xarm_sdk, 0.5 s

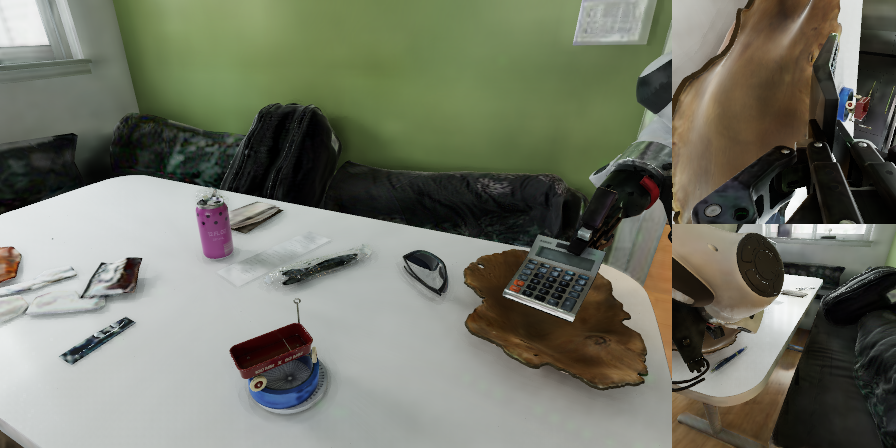R 436 -75 115, 10 85 -51, -1 51 86, 12. Camera 249 570 433, 70 -57 -43, -64 -77 -2
arm.set_servo_cartesian([435.6, -74.5, 114.6, 120.7, 3.5, 175.1])
arm.set_gripper_position(118)

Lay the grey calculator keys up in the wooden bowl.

arm.set_servo_cartesian([433.6, -74.1, 101.6, 118.8, 4.4, 176.0])
arm.set_gripper_position(3)
